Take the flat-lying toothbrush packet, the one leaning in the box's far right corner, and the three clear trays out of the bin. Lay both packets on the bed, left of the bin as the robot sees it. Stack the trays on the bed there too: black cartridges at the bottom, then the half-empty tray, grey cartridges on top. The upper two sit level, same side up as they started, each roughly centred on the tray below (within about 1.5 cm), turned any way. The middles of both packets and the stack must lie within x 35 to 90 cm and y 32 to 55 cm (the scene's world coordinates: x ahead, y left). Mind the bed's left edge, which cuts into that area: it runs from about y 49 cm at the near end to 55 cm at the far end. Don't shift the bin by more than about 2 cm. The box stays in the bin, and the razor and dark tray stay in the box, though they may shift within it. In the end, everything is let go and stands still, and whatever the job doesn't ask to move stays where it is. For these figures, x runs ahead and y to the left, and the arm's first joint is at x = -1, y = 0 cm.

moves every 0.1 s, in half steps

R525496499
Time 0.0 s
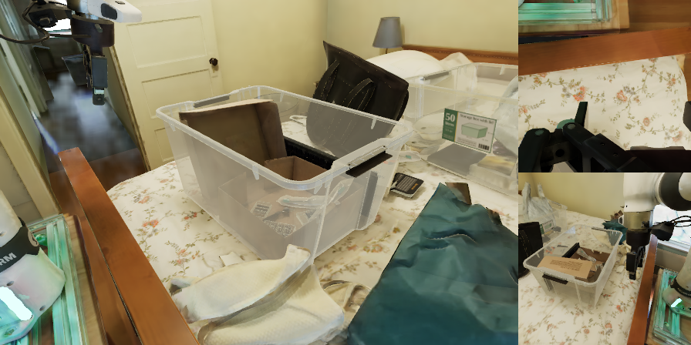C530 R409548420472596500451486586088e362455324

R550492498
R575490498498498497500
R593488496496496493500
R604488499495494491500
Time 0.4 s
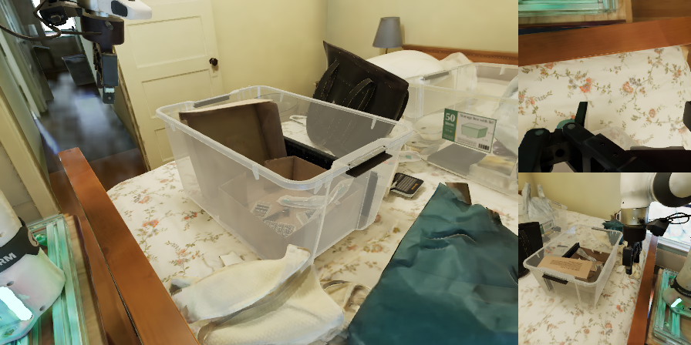C530 R415548419473596500452487586088e363454325

R610490502494492490500
R615492502493492488500
R618496503493492488460
R617498501493492488460
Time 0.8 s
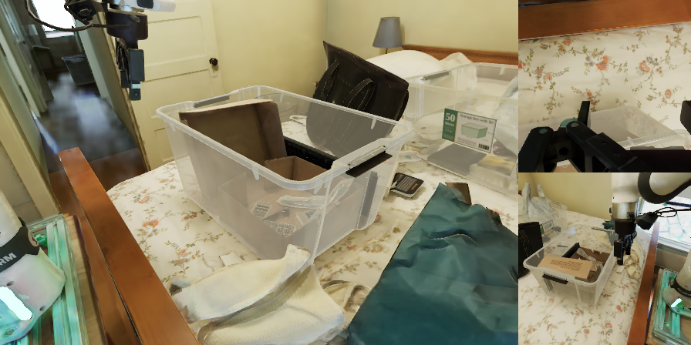C530 R431547419480598496449493586079e369451332

R617500501493492488460
R617504501493492488469
R617508501493492488479
R617512501493492488489
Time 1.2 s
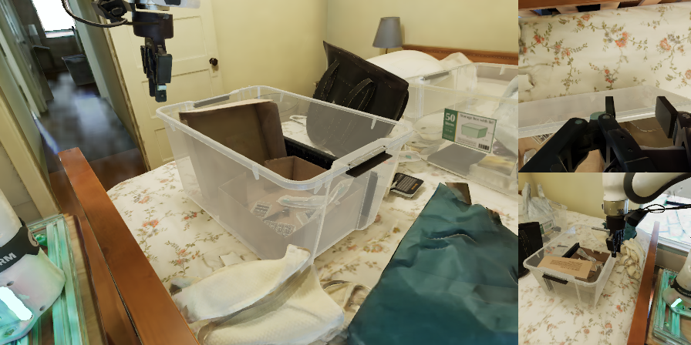C530 R446549418487599493447499585043e375449338

R615518502494490490500
R615522502494490490500
R614524500493490488500
R614528500493492488500
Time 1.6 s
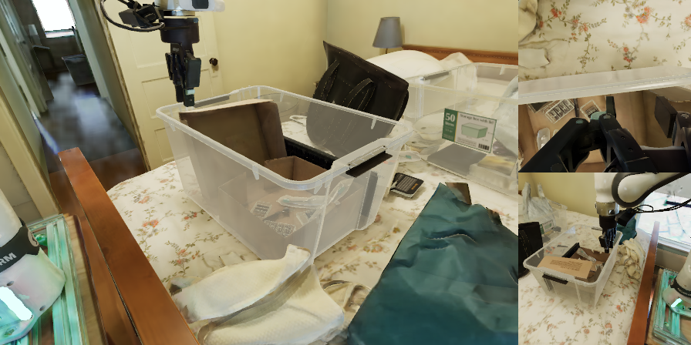C530 R459552418492599491445503584042e382448344

R612530501493492488500
R612532501493492488500
R612536501493492488500
R611538500493490488500
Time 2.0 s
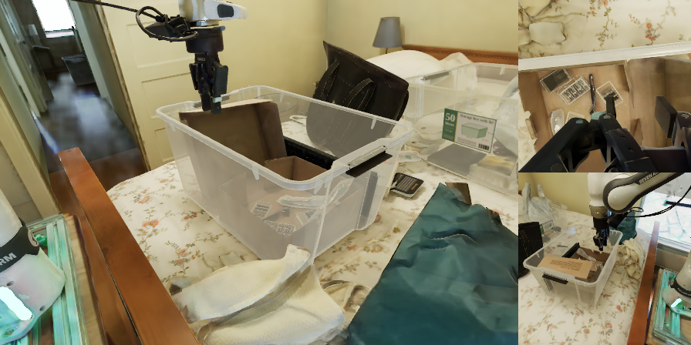C530 R474558418500599488444510582042e391449350

R609540501493490488500
R608542502493490488500
R608542502493492488500
R608544502493492488500
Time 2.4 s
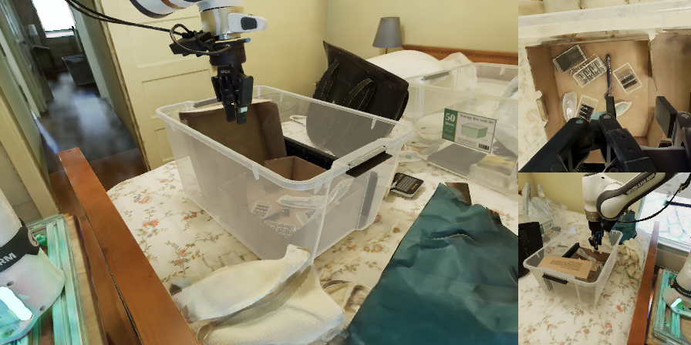C530 R487565418506599485442516580042e401450356

R608544502495492487500
R608546502495494487500
R607548500494494485500
R605550501492496486500
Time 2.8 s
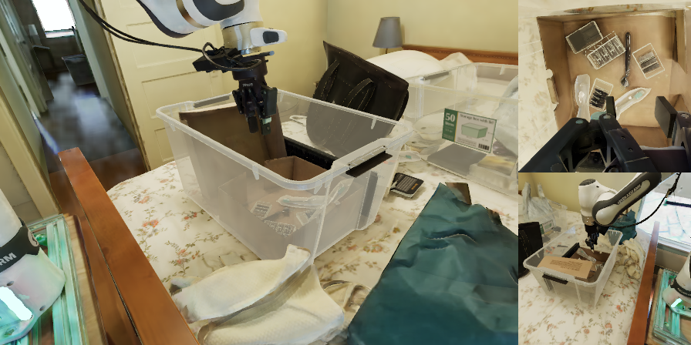C530 R501572417513598483440521577042e410453361

R604554499494496485500
R603556502494498485500
R599560499494498485500
R598562498494498485500
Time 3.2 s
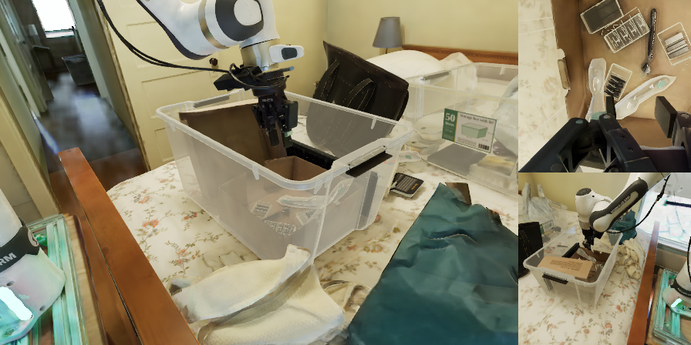C530 R513581417519596481440527575042e419458365

R597564499494496485500
R593568496495498487500
R588572495496498489500
R580570494497500490500
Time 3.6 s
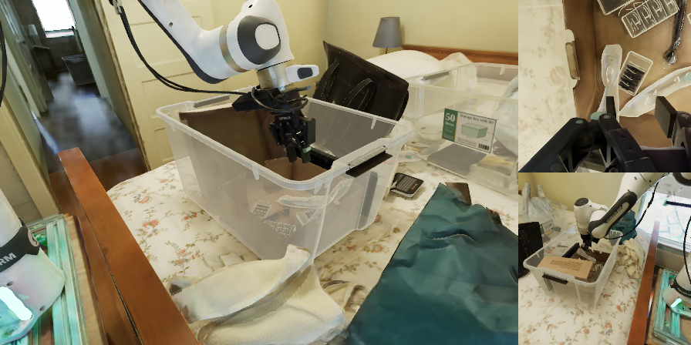C530 R522590416524595479440531574042e426463369

R565552496498500492500
R555546498499500494500
R547538498
R542534496
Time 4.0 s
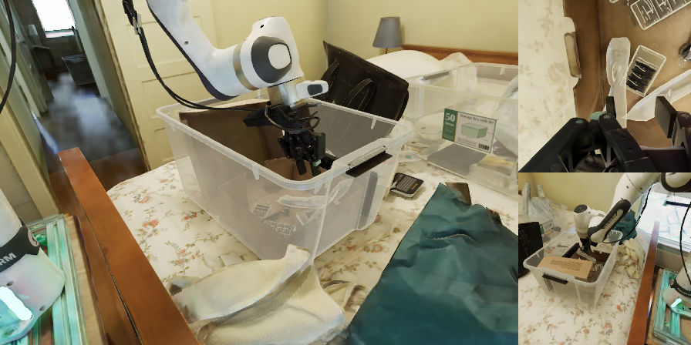C530 R528599415525594478440532573042e433469373

R538530494
R535526496
R532522495
R530518496
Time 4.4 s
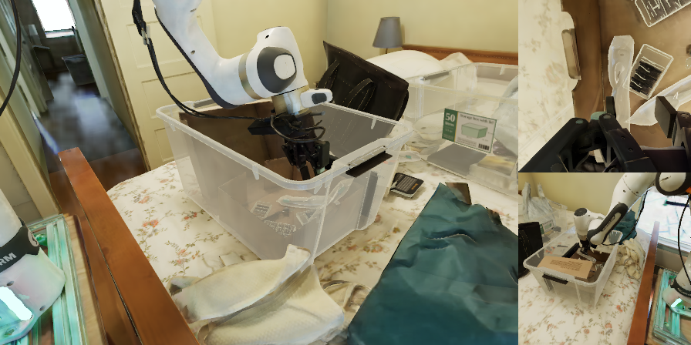C530 R530603414525594478440533573042e436472374

R530516496
R530514496
R527514495
R526510496
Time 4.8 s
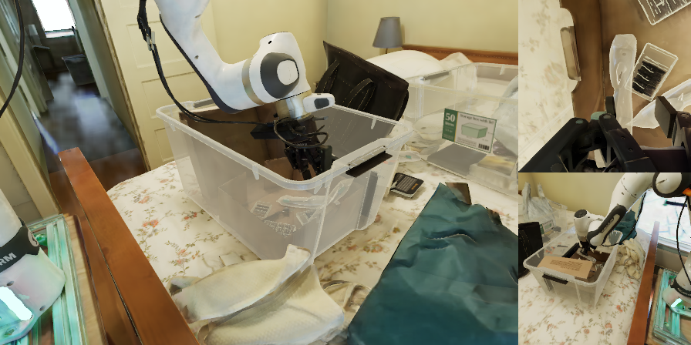C530 R532606413525594478440533573042e437474375

R522506498
R521500499
R521498499
R520496498
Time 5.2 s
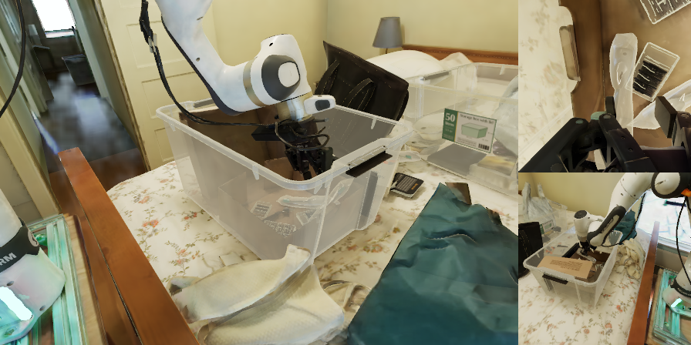C530 R532606413525594478440533573042e438474375

R520496498
R515498498
R511500498
R504502500
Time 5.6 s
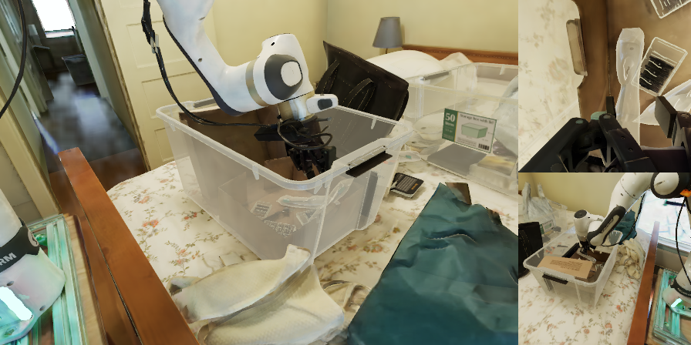C530 R535606413527594478441534573042e438475375

hold
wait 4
R505526497
R511546491
R513550490
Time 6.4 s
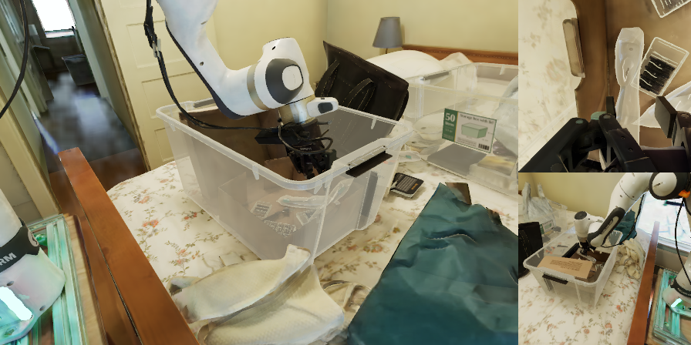C530 R535609413527594478441534573042e440476375

R516554488500502500500
R519550489
R520544491
R518536492
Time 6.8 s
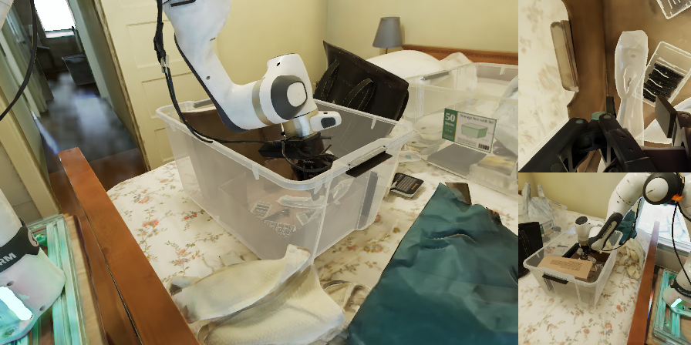C530 R536617411526594478441533574042e443481377

R517528493
R513522495
R513520495
R511518496
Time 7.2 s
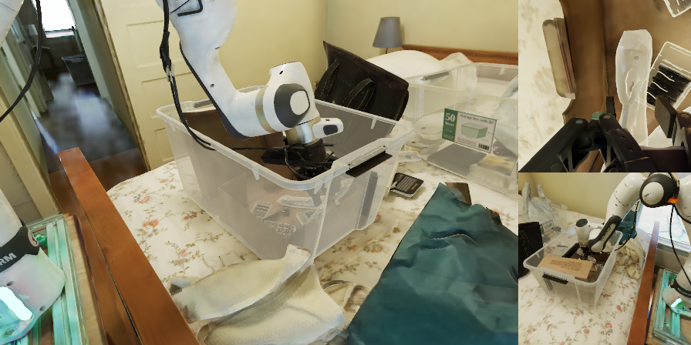C530 R538620411526594478441533574042e445484377

R512518493
R510516494
R509510495
R507506496
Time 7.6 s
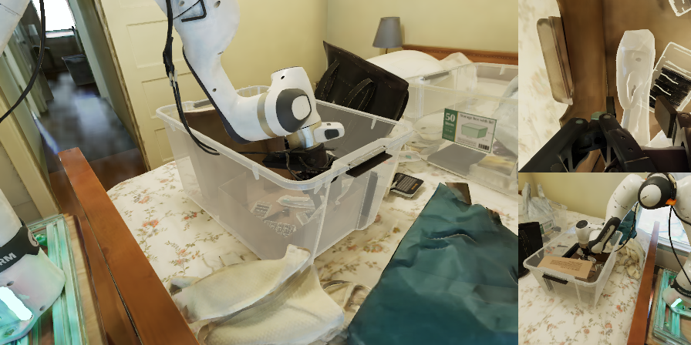C530 R538622410526594478441533574042e446485378

R507502496
R507500496
R505500497499500498460
R503500498499500498460
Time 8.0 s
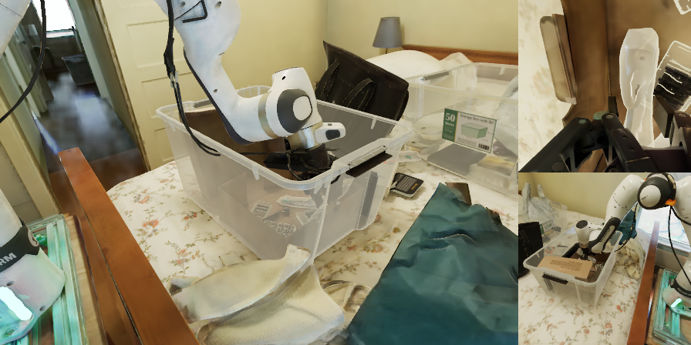C530 R539622410526594478441534574038e446485378

R500502500500500500462
R498502501500500500472
R498500501500500500482
R498500501498500501484
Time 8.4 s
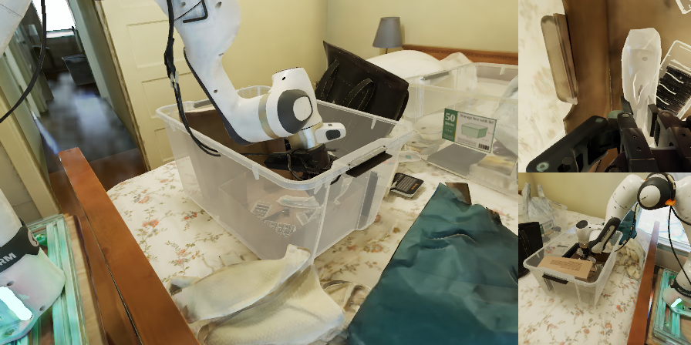C530 R539623410527594478441534574016e446485378

R498500501498500501484
R489486497498500501484
R481472495
R468440498
R455408503
R443386510497498502490
R431374513495496503490
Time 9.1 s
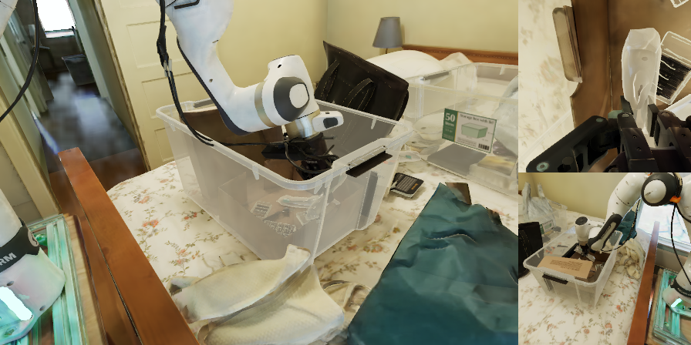C530 R538614413529593479441535573016e442480377

R422376521491486508490
R417384525487478510490
R411380538484472512490
R407374550482468513490
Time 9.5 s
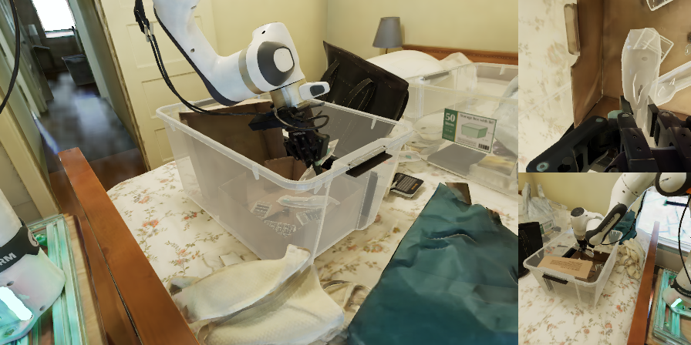C530 R532600419530593478436537568016e435472376

R399370562482466513490
R397368570483466515490
R393372575483466515490
R394376576484466516490
